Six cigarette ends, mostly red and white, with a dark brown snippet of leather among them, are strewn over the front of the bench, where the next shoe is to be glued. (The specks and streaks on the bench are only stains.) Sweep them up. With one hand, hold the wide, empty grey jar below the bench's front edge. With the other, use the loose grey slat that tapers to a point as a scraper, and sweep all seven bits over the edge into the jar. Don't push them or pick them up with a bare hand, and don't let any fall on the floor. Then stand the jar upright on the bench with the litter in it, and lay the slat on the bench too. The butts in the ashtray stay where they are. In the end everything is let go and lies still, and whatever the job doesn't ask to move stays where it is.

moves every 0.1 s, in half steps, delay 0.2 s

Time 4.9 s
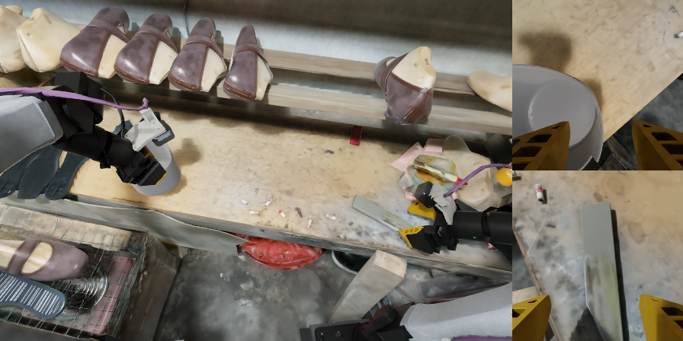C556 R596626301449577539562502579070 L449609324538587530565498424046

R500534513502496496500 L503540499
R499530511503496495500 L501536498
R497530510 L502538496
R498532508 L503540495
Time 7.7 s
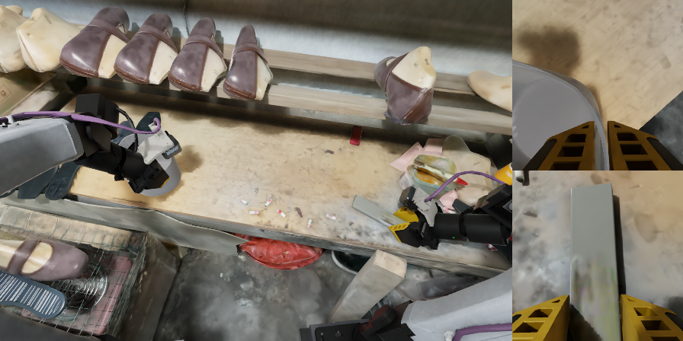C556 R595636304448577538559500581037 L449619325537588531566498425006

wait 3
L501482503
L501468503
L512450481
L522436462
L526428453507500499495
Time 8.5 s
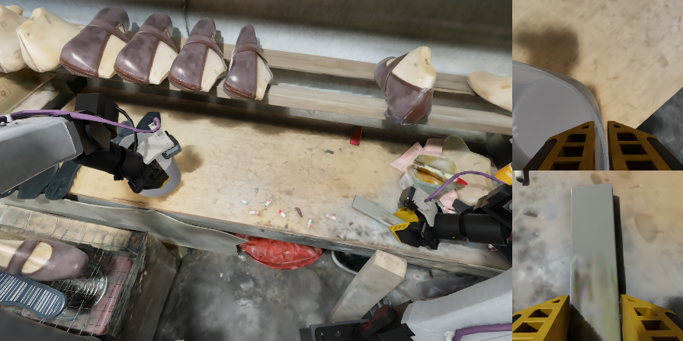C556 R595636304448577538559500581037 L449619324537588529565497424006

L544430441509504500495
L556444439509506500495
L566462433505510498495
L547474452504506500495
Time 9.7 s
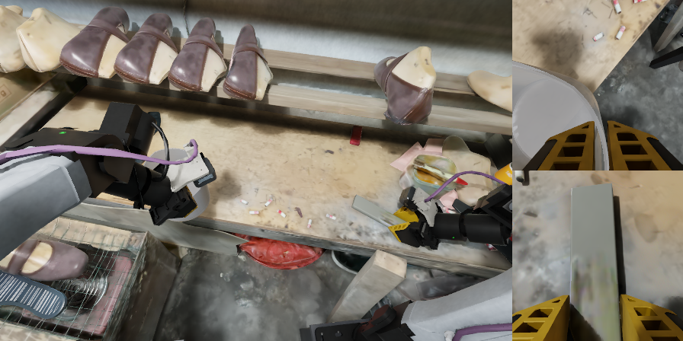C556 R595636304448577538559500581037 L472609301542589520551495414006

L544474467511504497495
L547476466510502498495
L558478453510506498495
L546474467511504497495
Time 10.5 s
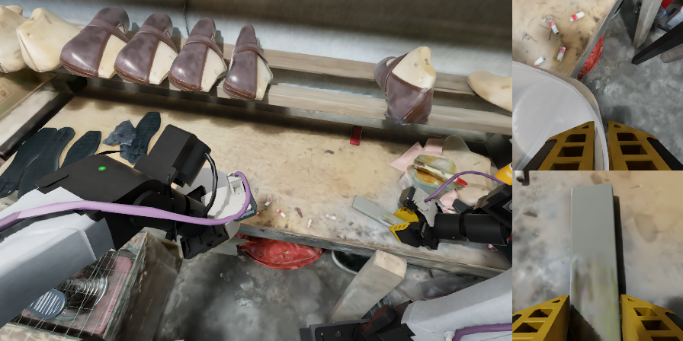C556 R595636304448577538559500581037 L490607285543590512537495407006

L549476483514500491495
L557478482516502490495
L570480473516506490495
L558480483514504489495
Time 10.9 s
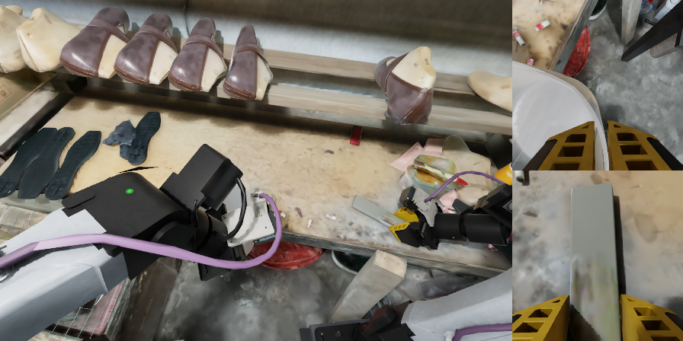C556 R595636304448577538559500581037 L498608277542590507530494405006

L556486488513502489495
L560494488513502489495
L575500478514506489495
L564496486513504489495
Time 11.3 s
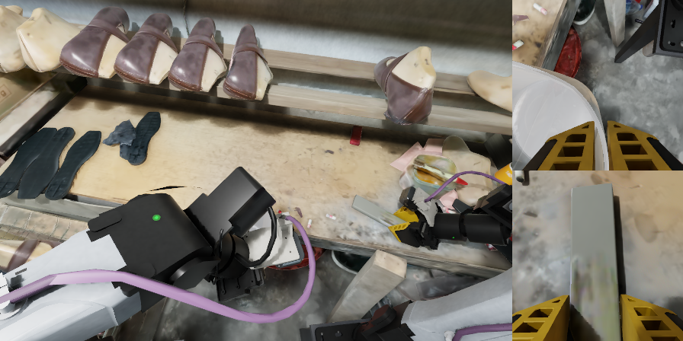C556 R595636304448577538559500581037 L506608270543590505522495403006

L554516496511500488495
L547536504511498488495
L552554500513500489495
R498488499 L546562501511500488495
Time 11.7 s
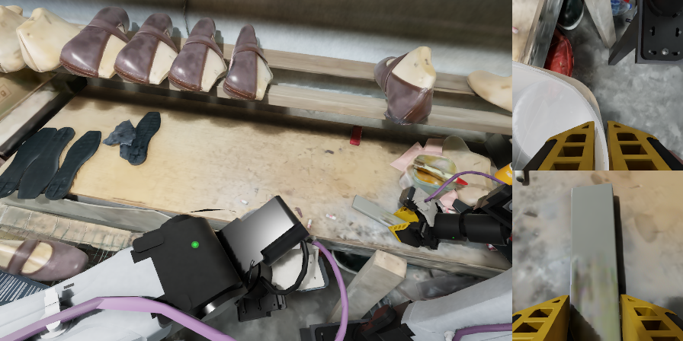C556 R595636304448577538559500581037 L514612264543590502514495401006

R498474499 L540560514514496482495
R498462499 L534560526515492480495
R498462499 L535534529517492480495
R489460503 L535534532517492480495
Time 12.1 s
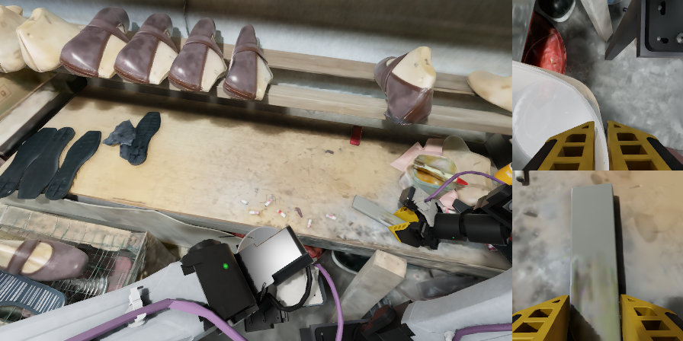C556 R595636304448577538559500581037 L516626260540592499511494401006

R482460509502496501490 L537538533517492480495
R475460514 L535556529515494480495
R476460512 L529540526514494482495
R470460514504498500490 L531538527515494480495
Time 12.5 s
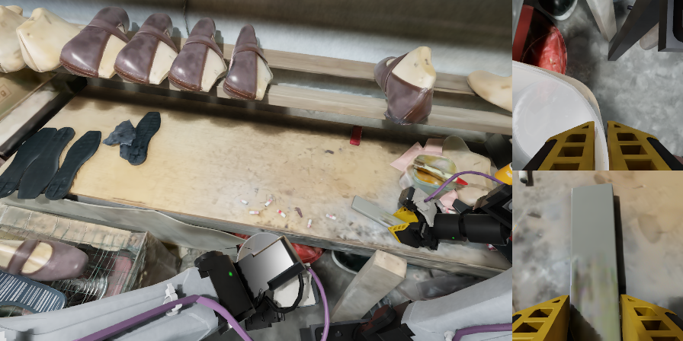C556 R594636303447577536558502581037 L516637260541591500512495401006

R469460513506500501490 L538538531516494477495
R465462516506498501490 L536554530515494479495
R477462519507500499490 L529538526514494482495
R479462523510500498490 L531536527515494480495
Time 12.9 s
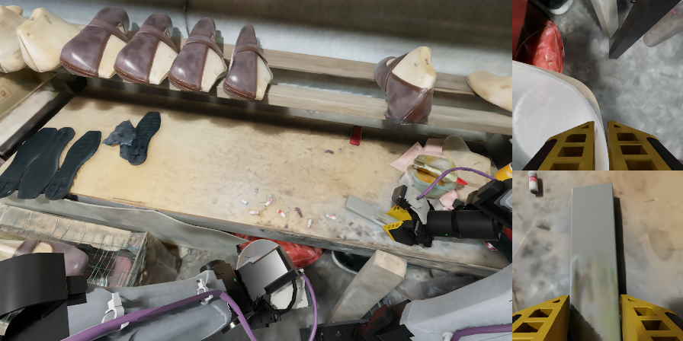C556 R589635304445577533555503583037 L516649260540591500512495401006

R476462524512502499490 L537536533516494477495
R471462526512500499490 L536554530515494479495
R478460525513500500490 L529536526514494482495
R479460527513502500490 L531536527516494481495
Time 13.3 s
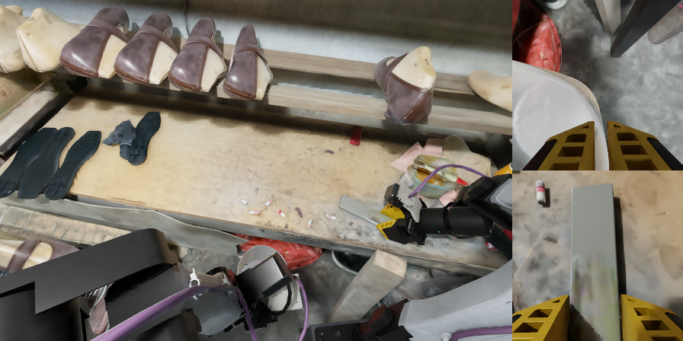C556 R585635305445577531553504585037 L516660260541591501512495401006

R476460528514502503490 L537536533517494480495
R467458530514500503490 L534556531516494481495
R474458529514500503490 L531536527514494482495
R474456529516502504490 L543532534515494479495
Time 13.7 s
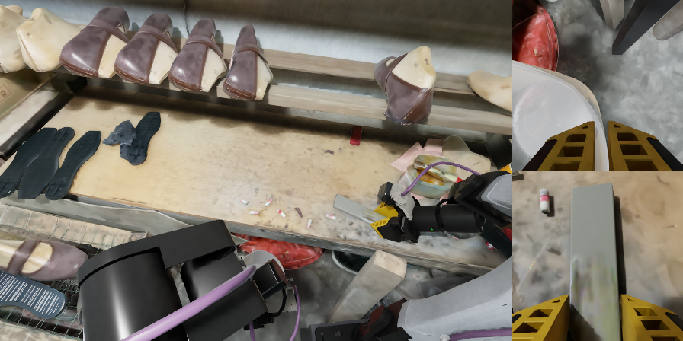C556 R582635306444577530551504586037 L515672260540592501512495401006

R473456531516502504490 L555532542519494476495
R466456532516500504490 L557550543519494476495
R473456531516502504490 L543530535517494480495
R470458532516502504490 L556514553519496481495
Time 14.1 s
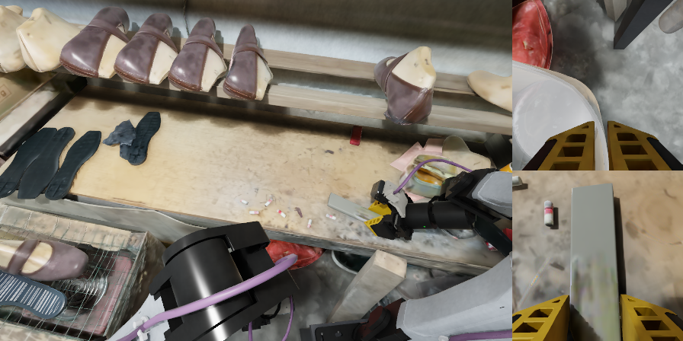C556 R578635307444577529549503587037 L514684260540592501512496401006

R467458533516502504490 L575500577523496478495
R467458533518500505490 L580496580524496479495
R473462531513500502490 L579490579524496483495
R480468530508502497490 L572488571523496490495
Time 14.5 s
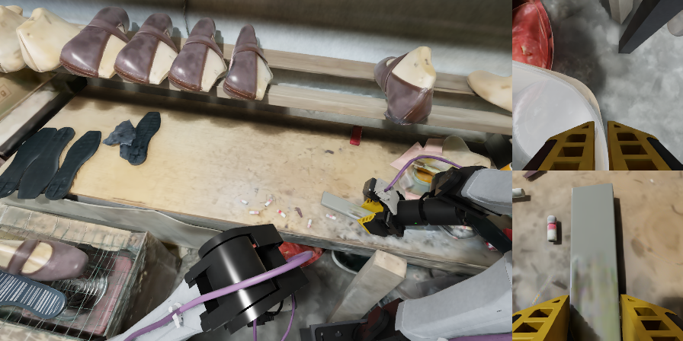C556 R574635309443577528547503588037 L520691264543590504512498401006

R486468527508504497490 L557488559520496492495
R493480523507504495490 L559490544516496495495
R499490520508504493490 L552492527514496498495
R500496518508504493490 L551494519512496499495
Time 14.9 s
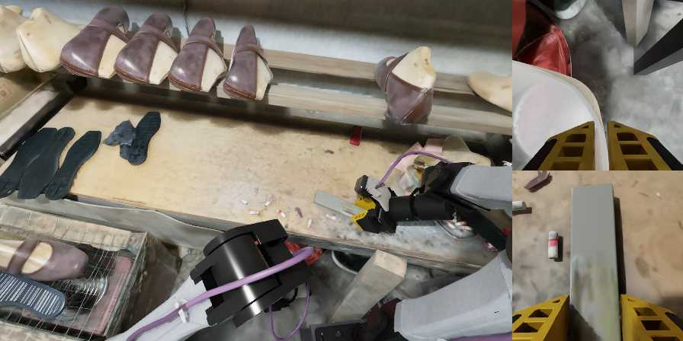C556 R570635310443578527546503589037 L531691272549587510513505401006

R502494517506504492490 L542492515511496497495
R506498514505504491490 L537490515509494496495
R506502514505502491490 L535490516509494496495
R505506512505502491490 L536488517509492496495
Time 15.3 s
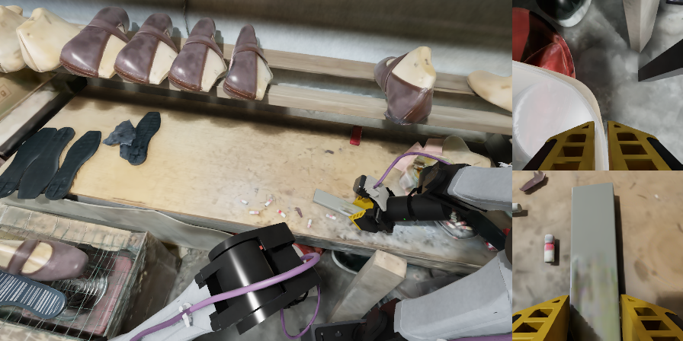C556 R570636311443577528547502588037 L537691273548587512511507401006

R505508512504502493490 L538486517510492494495
R505510512505502491490 L536486517510492494495
R505514512502502492490 L534486517510492494495
R505516512502502492490 L534486517510492494495
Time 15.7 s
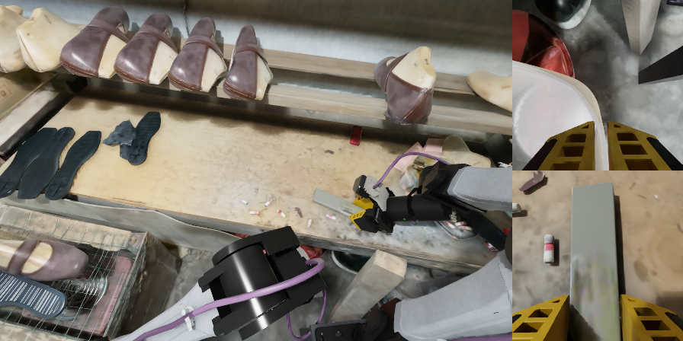C556 R570636311443577529547502588037 L540691273547587512511508401006

R505518512502502492490 L534486517510492494495
R505518512502502492490 L530486520508494493495
R505518512502502492490 L524486519508494493495
R505518512502502492490 L519486519508494493495
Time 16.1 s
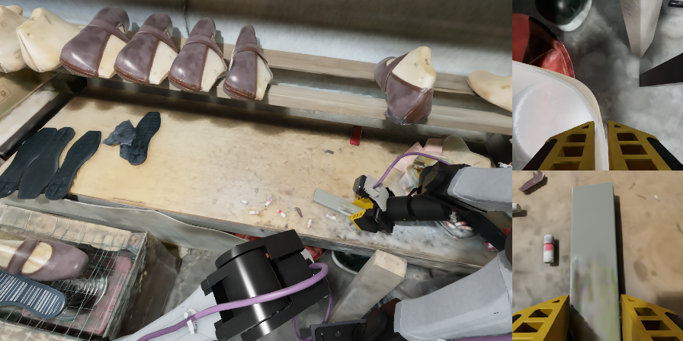C556 R570636311443577529547502588037 L543691273547587513511509401006

R506518510502502492490 L518486518508492493495
R506518510502502492490 L518484518508492493495
R504518509502502492490 L519484519509494491495
R504518509502502492490 L520484517508494493495
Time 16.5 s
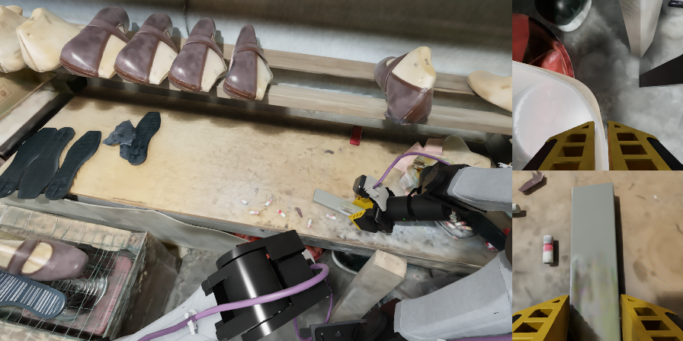C556 R570636311443577529547502588037 L543692273547587513511509401006

R504518509500502491490 L520484515506496492495
R505518507500502491490 L519484512505498491495
R505518507500502491490 L514488507504500493495
R505518507500502491490 L511490505503500495495
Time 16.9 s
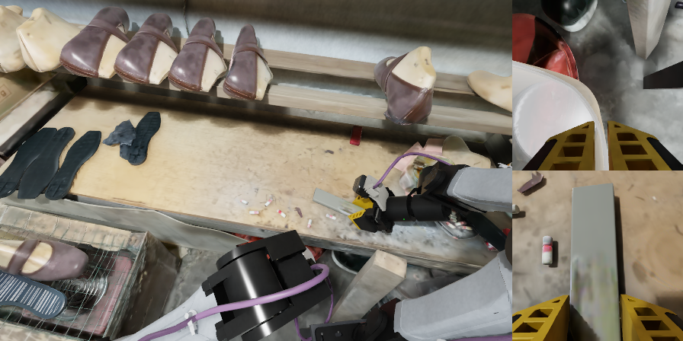C556 R570636311443577530547501588037 L544691274547587516514511402006

R505518507500502491490 L507494504
R505518507500502491490 L504494502
R505518507500502491490 L502496501
R505518507500502491490
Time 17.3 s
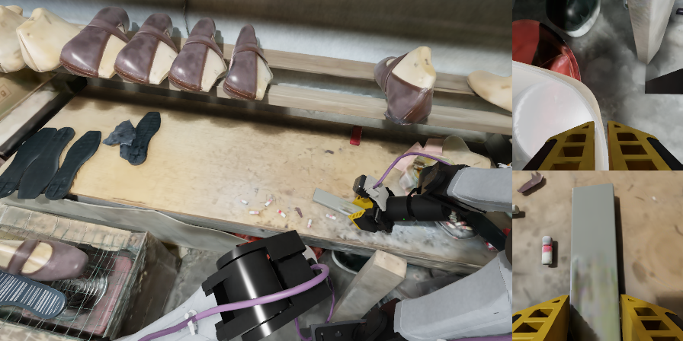C556 R570636311443576530547501588037 L545690275549586518514512402006

R505518507500502491490
R505518507500502491490
R504516500498502490490
R504516493497502489490
R501514480495502488490
R498510470495500488490
R492510462494500490490
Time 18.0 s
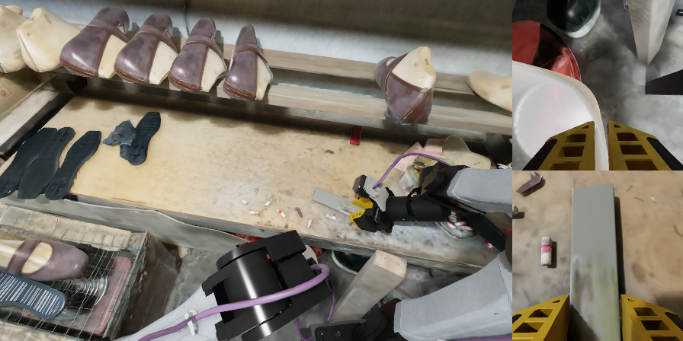C556 R569636312443576531548500588037 L545690275549585518514512402006

R489510452488500492490
R484510444486500493490
R483510442486500493490
R482510439486500493490
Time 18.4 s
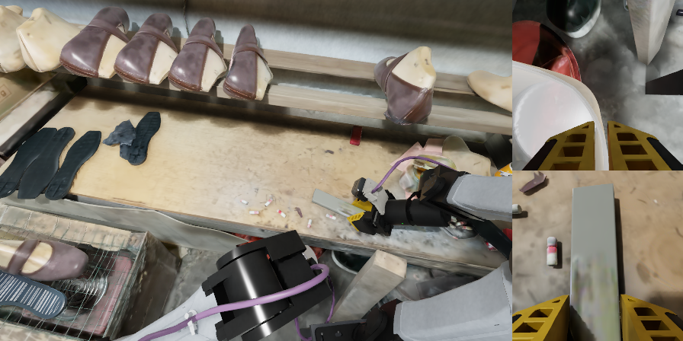C556 R568635310445576534548496588037 L545690275549585518514512402006

R484510440486500493490
R485510441487500491490
R484510440486498493490
R483510437486498493490
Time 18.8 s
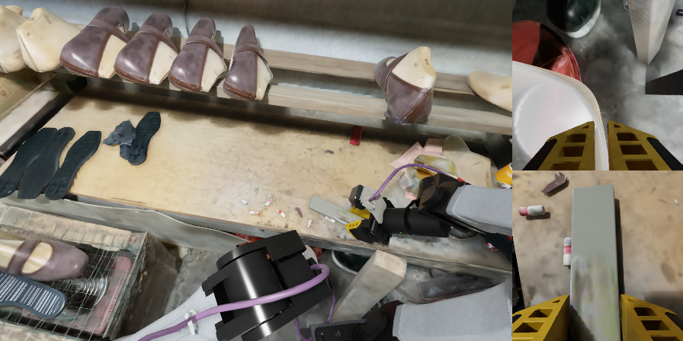C556 R566635305445576534549497587037 L545690275549585518514512402006

R483510437486498493490
R481510436486498493490
R482510434485498494490
R482510434485498494490
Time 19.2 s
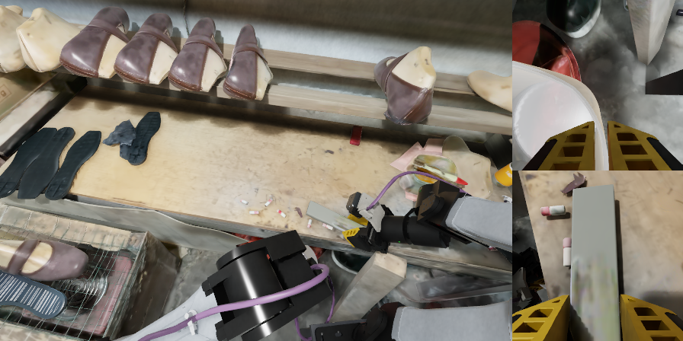C556 R563635300445576534549496587037 L545690275549585518514512402006

R480510434483498494490
R478510430482498495490
R477510427481498497490
R477510427479498496490
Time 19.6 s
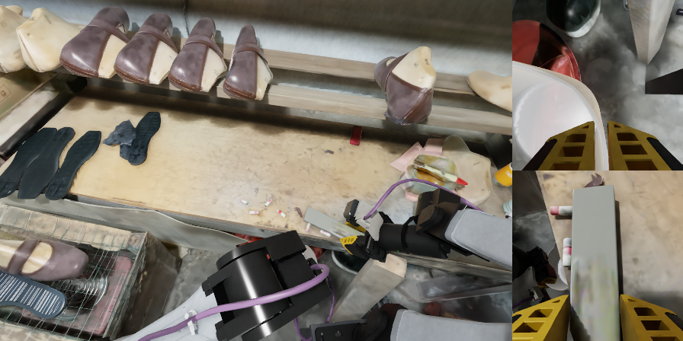C556 R561635296446577535548494587037 L545690275549585518514512402006

R477510427479498496490
R485480443480498494490
R494448463483498494490
R498448477487498495490
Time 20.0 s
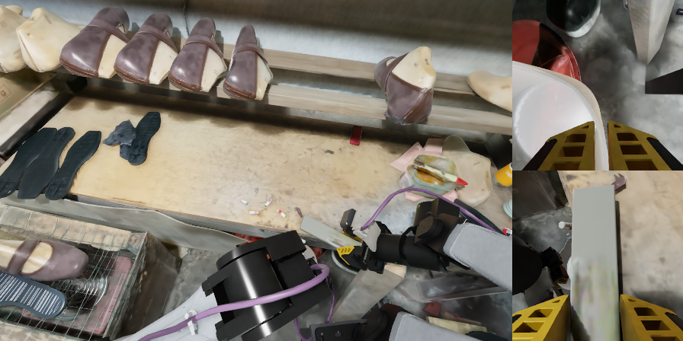C556 R558635290446577534549496587037 L545690275549585518514512402006

R512444520497498501490
R520446553508498506490
R518452557510498507490
R526460567514500507490 L492498503
